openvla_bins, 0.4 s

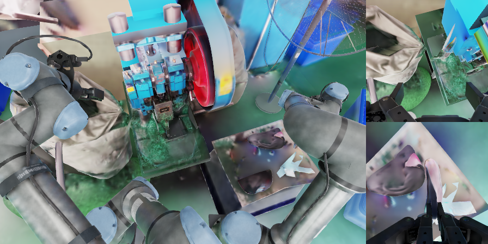R 615 41 1138, 0 53 85, 93 31 -20, 9. L -324 -81 753, 3 7 100, 100 0 -3, 87. Camera 1053, 0 -54 -84

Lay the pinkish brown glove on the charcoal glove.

132 140 142 127 127 127 0 128 128 128 128 128 128 255
